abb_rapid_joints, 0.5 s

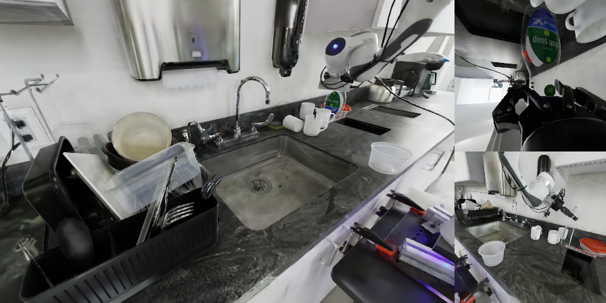R joints -21 23 -4 -104 -83 140 111, 647 -409 220, 25 -83 -50, 96 29 1, 63. Camera 104 668 393, 74 -47 -49, -54 -84 -2
MoveAbsJ [-20.6,22.7,-4.2,-104.1,-83.1,140.4,111.5], vmax, fine, tool0;
g_MoveTo 63.4;

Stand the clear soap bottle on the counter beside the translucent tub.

MoveAbsJ [-21.7,10.8,-6.3,-119.0,-87.2,140.1,116.0], vmax, fine, tool0;
g_MoveTo 23.1;
